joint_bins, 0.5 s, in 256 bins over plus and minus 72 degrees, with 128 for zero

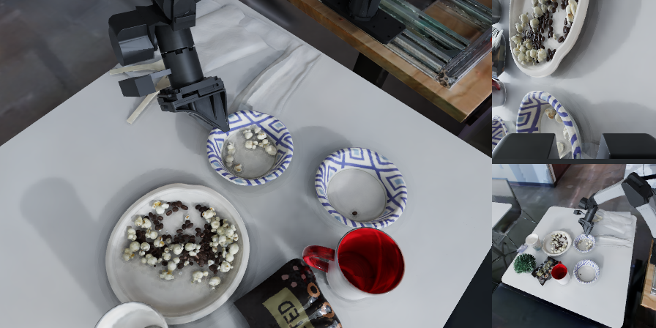R joints -11 131 96 -45 -42 -5, 433 33 38, 25 64 -73, 6 -76 -65, 8. Camera 648 329 578, -31 -34 -88, -74 67 0

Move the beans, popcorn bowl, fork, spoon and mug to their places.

104 116 116 113 125 110 21
